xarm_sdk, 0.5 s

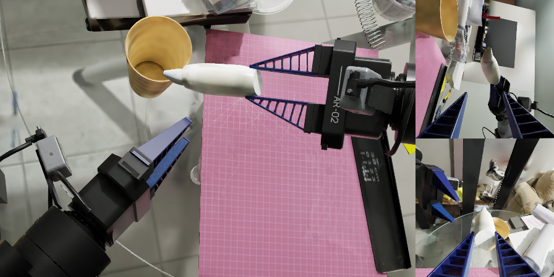R 359 -20 252, 22 91 -35, 96 -14 24, 34. L 306 63 220, 73 -68 -1, 15 15 98, 59. Camera 148 200 915, 21 -23 -95, -5 -97 22
right.set_servo_cartesian([359.4, -19.8, 252.5, 145.5, -65.0, 113.8])
right.set_gripper_position(280)
left.set_servo_cartesian([306.2, 63.4, 219.6, 90.6, 12.2, 47.0])
left.set_gripper_position(487)

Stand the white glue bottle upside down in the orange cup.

right.set_servo_cartesian([391.7, 15.5, 280.5, 157.2, -38.6, 117.2])
right.set_gripper_position(3)
left.set_servo_cartesian([306.0, 63.1, 220.1, 90.5, 12.1, 47.0])
left.set_gripper_position(492)
